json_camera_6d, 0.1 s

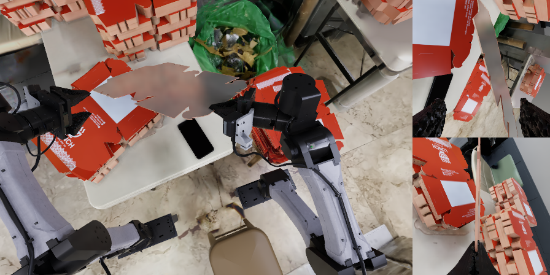R 20 -71 523, -93 -19 31, -2 -82 -57, 1. L -309 -85 557, 42 -43 80, 29 -77 -57, 60. Camera 984, 0 -27 -96
{"right": {"position": [0.020, -0.071, 0.523], "rotation": [-0.363, 0.542, -0.758, -0.025, -0.819, -0.573], "gripper": 0.001}, "left": {"position": [-0.309, -0.085, 0.557], "rotation": [-0.863, -0.465, 0.196, 0.286, -0.771, -0.568], "gripper": 0.060}}

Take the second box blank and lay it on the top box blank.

{"right": {"position": [0.023, -0.081, 0.507], "rotation": [-0.390, 0.596, -0.702, 0.011, -0.759, -0.651], "gripper": 0.000}, "left": {"position": [-0.299, -0.123, 0.555], "rotation": [-0.846, -0.363, 0.392, 0.027, -0.762, -0.647], "gripper": 0.060}}
